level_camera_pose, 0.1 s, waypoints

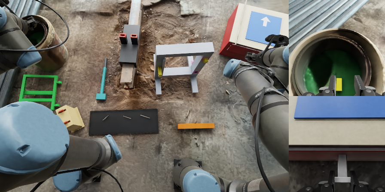R 543 734 406, 17 87 46, 94 0 -35, 25. L -564 556 483, -38 77 52, 81 1 58, 32. Camera 831, -4 96 27, 100 4 0
R636684352517587546594500465025 L359639371462577552581501558032

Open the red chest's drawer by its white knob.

R634683347517587546594500466000 L366639370462576552581501558032
